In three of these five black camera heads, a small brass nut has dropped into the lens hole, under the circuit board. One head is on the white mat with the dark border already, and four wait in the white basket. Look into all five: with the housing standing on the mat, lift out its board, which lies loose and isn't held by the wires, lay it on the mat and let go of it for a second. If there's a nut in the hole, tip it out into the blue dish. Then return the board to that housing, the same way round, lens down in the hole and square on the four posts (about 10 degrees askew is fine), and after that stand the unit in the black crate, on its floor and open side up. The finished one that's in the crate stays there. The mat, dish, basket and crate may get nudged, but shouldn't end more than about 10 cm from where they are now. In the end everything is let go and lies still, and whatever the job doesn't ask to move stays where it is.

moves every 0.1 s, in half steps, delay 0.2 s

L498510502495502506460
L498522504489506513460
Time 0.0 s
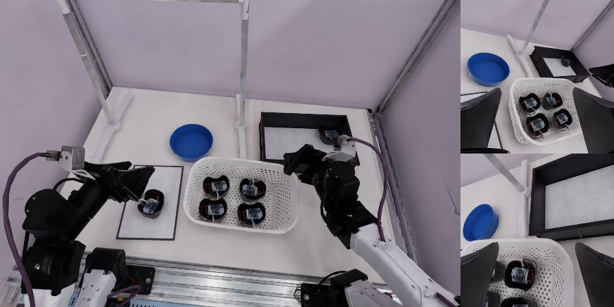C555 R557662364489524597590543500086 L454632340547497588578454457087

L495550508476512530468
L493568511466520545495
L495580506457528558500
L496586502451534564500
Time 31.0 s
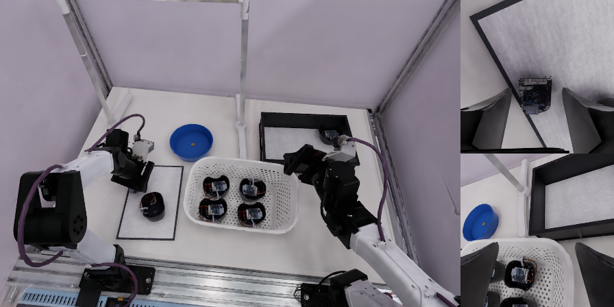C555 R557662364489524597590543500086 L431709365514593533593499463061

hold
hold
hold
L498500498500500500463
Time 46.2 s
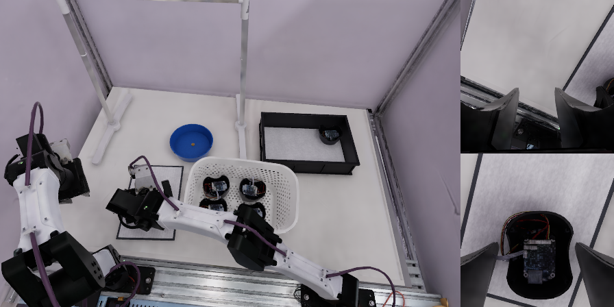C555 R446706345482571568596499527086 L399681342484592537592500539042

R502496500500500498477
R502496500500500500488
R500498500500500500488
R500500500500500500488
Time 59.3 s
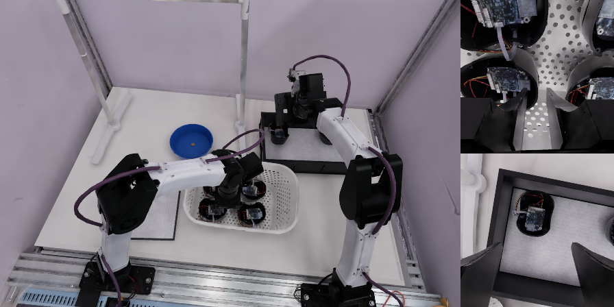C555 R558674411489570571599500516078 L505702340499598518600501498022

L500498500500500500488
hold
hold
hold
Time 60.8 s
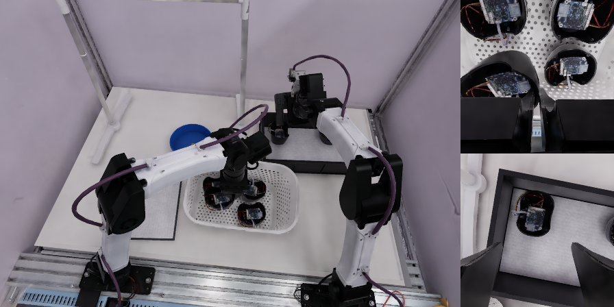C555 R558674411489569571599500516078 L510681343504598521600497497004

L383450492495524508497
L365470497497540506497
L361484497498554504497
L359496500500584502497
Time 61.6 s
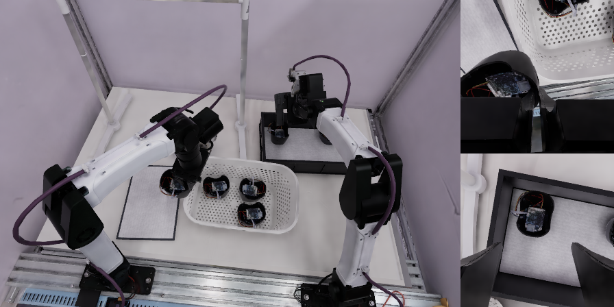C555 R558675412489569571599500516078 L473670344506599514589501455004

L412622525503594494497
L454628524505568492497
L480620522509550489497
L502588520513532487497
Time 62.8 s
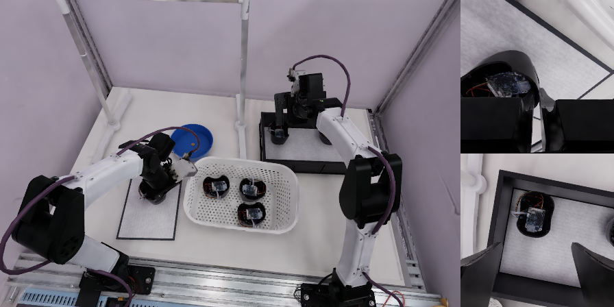C555 R558674412488569571599500516078 L452700347513599509553501415004

L503514492
L501514490
L501514488
L501512490
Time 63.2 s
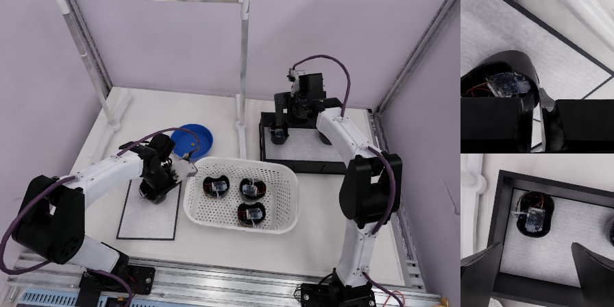C555 R558674412488569571599500516078 L453701347514599510553501415004

L502506496
hold
hold
hold
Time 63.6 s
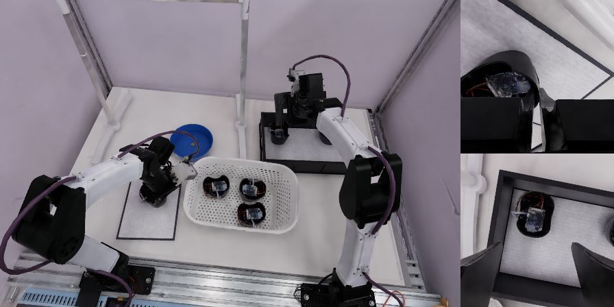C555 R558674412488569571599500516078 L452703346515599508553499415004

hold
L500498502502500500520
L500498502502500500520
L500498500500500500517
L500498496
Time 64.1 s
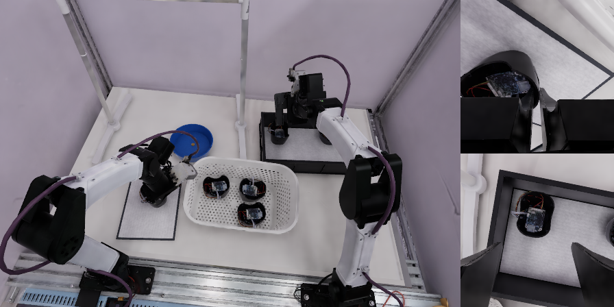C555 R558674412488569571599500516078 L453702347516598509553500415022

L498500494
L498500494
L498500494
L500490498502500500500
L500478500508500497500
L502456506517500493500
L505438512527500488500
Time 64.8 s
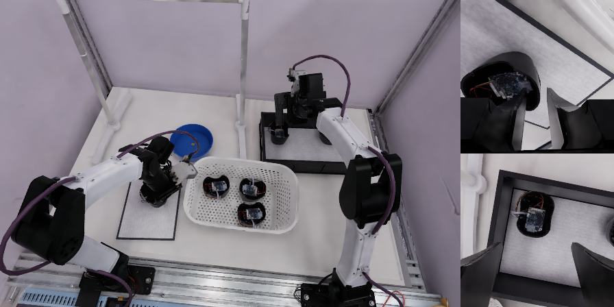C555 R558674412488569571599500516078 L453702347516598510553500415023

L499434514527478490521
L493440515523456490521
L485466515509420493515
L475484518500394498500
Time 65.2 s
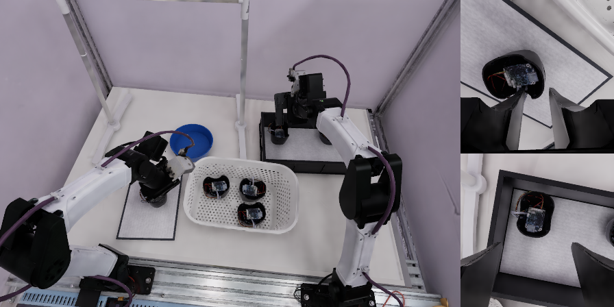C555 R558674412488569571599500516078 L454692349522594526557509418043

L472494522496374498500
L470494529496364496500
L471490535498358496500
L469490535500356496500
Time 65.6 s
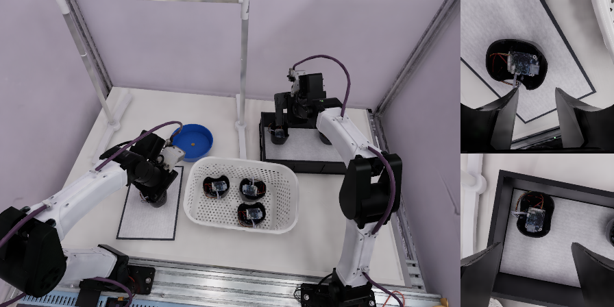C555 R558674412488569571599500516078 L451691349510595531589506454043

L469492535502354496500
L466496531504356496500
L468504527506370498500
L470512525506384500500
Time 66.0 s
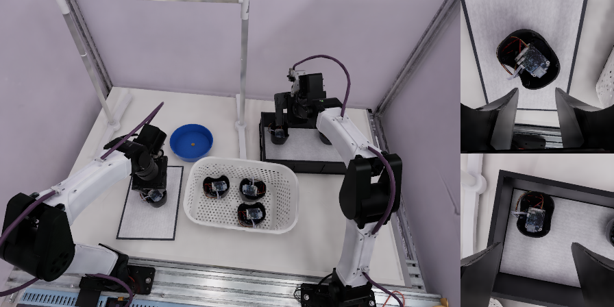C555 R558674412488569571599500516078 L448691353493596528599502517043

L478522522506418503500
L482526522506446505500
L486518519507470507500
L485512517507482507500
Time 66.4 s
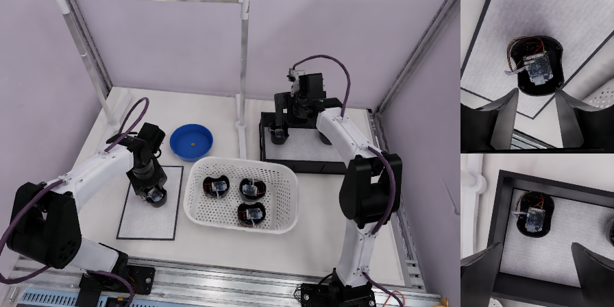C555 R558674412488569571599500516078 L446694354484596523582500557043

L485512513505488510500
L483512511503490510500
L483512509503492510500
L483510509503492510500
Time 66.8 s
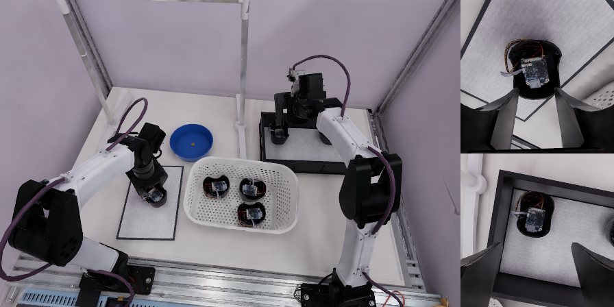C555 R558674412488569571599500516078 L447694355484596523580498560043

L487510507503494510500
L490506505503496508500
L494502504
hold
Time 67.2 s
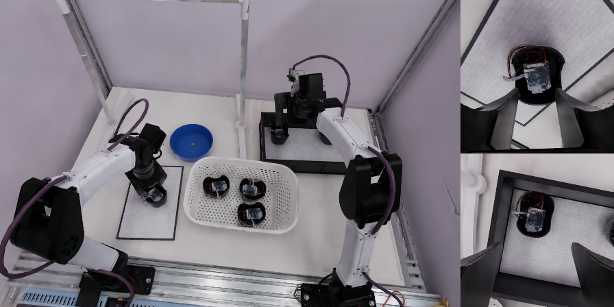C555 R558674412488569571599500516078 L445696356480595524578501563043

hold
hold
hold
hold
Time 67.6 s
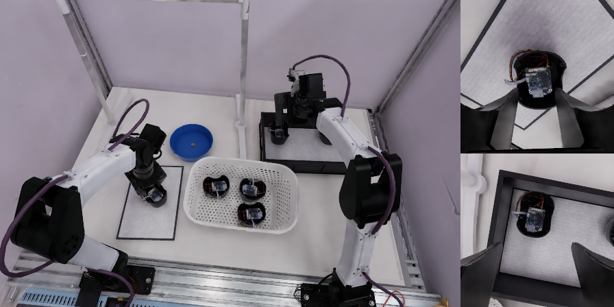C555 R558674412488569571599500516078 L444696356478594524577501564043

L506508501500496496500
L512516503501490492500
L514526505503486490500
L516534505505486488500
L514532503505490490500
L512528505503494490500
L512516505503496492500
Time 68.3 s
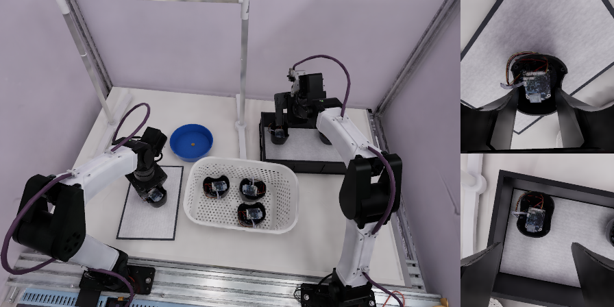C555 R558674412488569571599500516078 L444700356478595524573499568043

L512508505501498492500
L512502503501500492500
L510502499499500492500
L510502499499502492500
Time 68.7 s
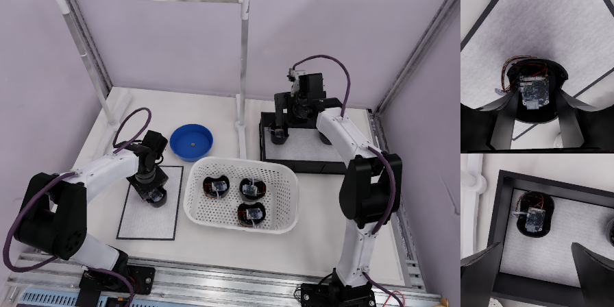C555 R558674412488569571599500516078 L445702357479594525572498569043

L510502497498502494500
L508502497
L506500498
hold
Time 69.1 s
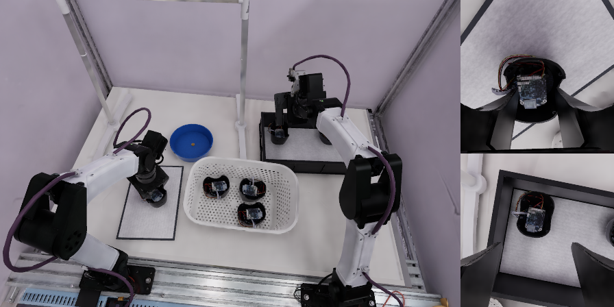C555 R558674412488569571599500516078 L446702357481595525572496569043

hold
hold
L498504498
L498510496496500502500
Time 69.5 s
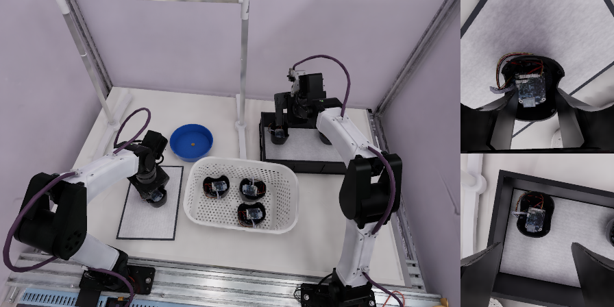C555 R558674412488569571599500516078 L446703357482595525572496569043

L498514494494500502500
L497520492492500503500
L497520492490500503500
L497524490490500505500
L497524490490500505500
L497524490490500503500
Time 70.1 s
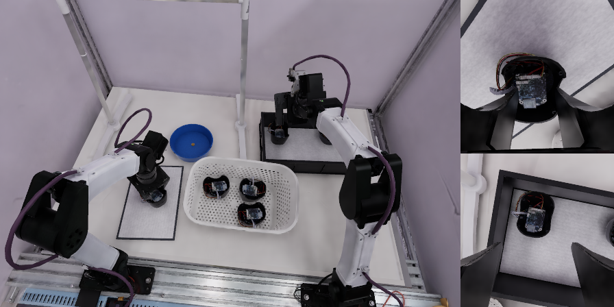C555 R558674412488569571599500516078 L446703357481595523572497569043

L495524490492500503500
L495522490492500503500
L497522490492500503500
L497524490492500503500
L497522490492500503500
L497522490492500503500
L497522490492500503500
L497522490492500503500
L497522490492500503500
L497522490492500503500
L497522490492500503500
L497508492498500500500
L497494492506500500500
L497470492516500495500
L498446494527498490500
L498444494516498495500
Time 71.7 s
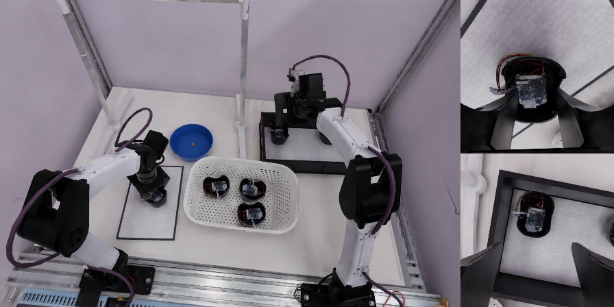C555 R558674412488569571599500516078 L446703357481595524572497569043

L500450502504500500500
L500480500483500507500
L498496500471500510500
L498498498479500510500
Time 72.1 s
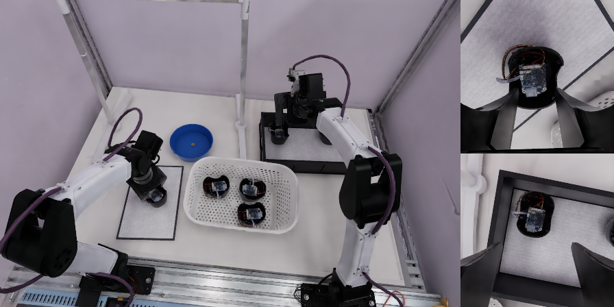C555 R558674412488569571599500516078 L446697356483594528572492569043

L498494494486500505500
L498486494
L498482500
L500482504
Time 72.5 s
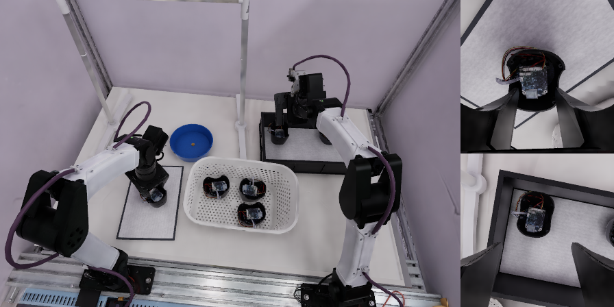C555 R558674412488569571599500516078 L446699356480596519572501569043

L500482506
L500484506
L500490504
L500494500
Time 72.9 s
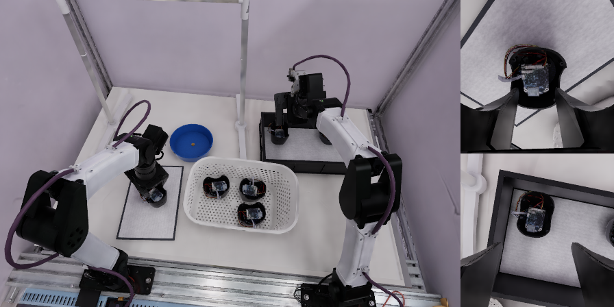C555 R558674412488569571599500516078 L446698356480596519572501569043

L500496500
hold
hold
L500496502
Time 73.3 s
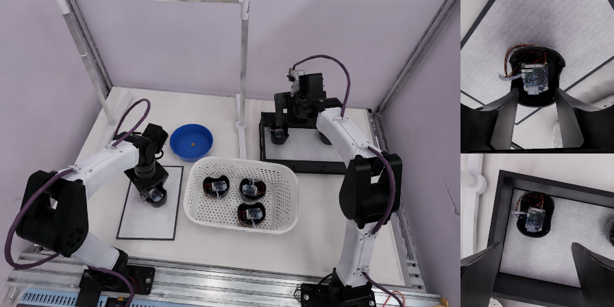C555 R558674412488569571599500516078 L446697356480596519572502569043

L500496502
L500496502
hold
hold
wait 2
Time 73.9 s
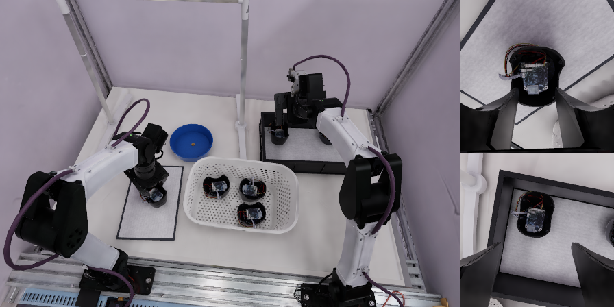C555 R558674412488569571599500516078 L446697356480596519572501569043

L497506506506500500500
L495512510510500497500
L493522509512500497500
L492534505512500499500
L494542499
L496540498
